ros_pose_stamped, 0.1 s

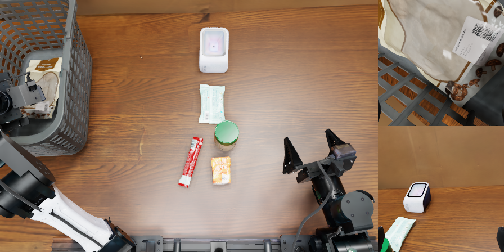R 241 -202 203, 97 22 -3, 22 -96 -16, 101. L 392 564 118, 43 15 -89, -84 -30 -45, 101. Camera 24 34 915, 34 5 -94, 0 -100 -5
right_pose: {position: {x: 0.2410, y: -0.2019, z: 0.2030}, orientation: {x: -0.719, y: -0.025, z: -0.682, w: 0.132}}
right_gripper: {position: 0.1012}
left_pose: {position: {x: 0.3923, y: 0.5637, z: 0.1181}, orientation: {x: -0.796, y: 0.559, z: -0.136, w: 0.189}}
left_gripper: {position: 0.1013}

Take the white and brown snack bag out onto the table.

right_pose: {position: {x: 0.2409, y: -0.2019, z: 0.2031}, orientation: {x: -0.718, y: -0.025, z: -0.683, w: 0.132}}
left_pose: {position: {x: 0.3898, y: 0.5613, z: 0.1028}, orientation: {x: -0.797, y: 0.561, z: -0.131, w: 0.181}}
left_gripper: {position: 0.1018}
